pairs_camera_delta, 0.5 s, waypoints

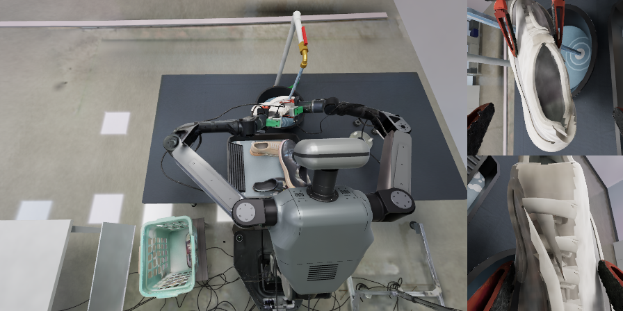R 257 -241 1085, -87 -5 50, -17 -90 -39, 60. L 160 -181 1000, 48 -32 82, -3 92 38, 91. Camera 1166, 0 -36 -93

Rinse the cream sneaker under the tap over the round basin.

R: position x=+0 y=+4 z=+2 rotation rx=-1.6 ry=-1.0 rz=+0.4 grip=-40 | L: position x=+0 y=+0 z=+0 rotation rx=+0.1 ry=+0.0 rz=+0.0 grip=+1
